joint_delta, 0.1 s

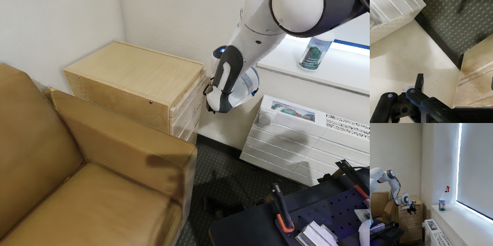R joints 27 67 -23 -98 1 171 13, 660 1 -96, 22 -30 -93, -1 95 -31, 88. Camera 59 421 483, 67 -26 -70, -32 -95 5

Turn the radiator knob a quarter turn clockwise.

R570547416536526381613499
